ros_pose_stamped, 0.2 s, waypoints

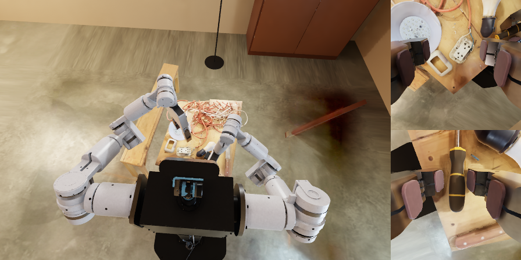R 334 -72 12, 7 15 -99, 90 -43 0, 51. L 472 82 165, 0 -14 -99, -79 -61 8, 101. Camera -142 -23 1273, 50 3 -86, 8 -100 1
right_pose: {position: {x: 0.3339, y: -0.0721, z: 0.0120}, orientation: {x: -0.843, y: -0.530, z: -0.073, w: 0.046}}
right_gripper: {position: 0.0510}
left_pose: {position: {x: 0.4719, y: 0.0824, z: 0.1651}, orientation: {x: 0.895, y: -0.440, z: 0.031, w: 0.061}}
left_gripper: {position: 0.1015}

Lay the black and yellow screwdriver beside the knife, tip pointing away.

right_pose: {position: {x: 0.3333, y: -0.0753, z: 0.0226}, orientation: {x: -0.844, y: -0.530, z: -0.072, w: 0.044}}
right_gripper: {position: 0.0493}
left_pose: {position: {x: 0.4718, y: 0.0826, z: 0.1651}, orientation: {x: 0.896, y: -0.439, z: 0.031, w: 0.061}}
left_gripper: {position: 0.1008}
